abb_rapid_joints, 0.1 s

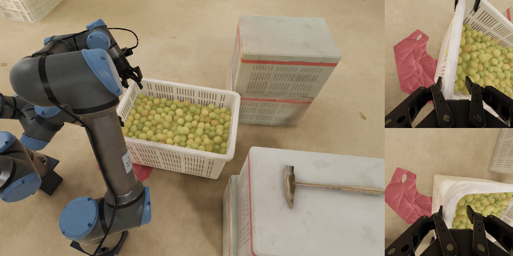R joints -54 -120 -82 -90 72 21, 539 78 280, 0 -47 -88, 51 -76 40, 56. L joints -118 -73 -152 -13 91 -54, 330 -4 282, 51 -12 -85, 51 -76 41, 56. Camera 42 -585 1073, 48 32 -82, 56 -83 0
T_ROB_R: MoveAbsJ [-54.2,-120.2,-81.5,-89.8,72.3,20.9], vmax, fine, tool0;
T_ROB_R: g_MoveTo 56.0;
T_ROB_L: MoveAbsJ [-118.1,-73.1,-152.5,-12.9,91.1,-53.7], vmax, fine, tool0;
T_ROB_L: g_MoveTo 56.0;

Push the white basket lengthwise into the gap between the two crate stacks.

T_ROB_R: MoveAbsJ [-54.4,-119.9,-81.7,-89.8,72.2,20.7], vmax, fine, tool0;
T_ROB_R: g_MoveTo 56.4;
T_ROB_L: MoveAbsJ [-118.8,-73.6,-151.8,-13.0,91.6,-54.4], vmax, fine, tool0;
T_ROB_L: g_MoveTo 56.2;
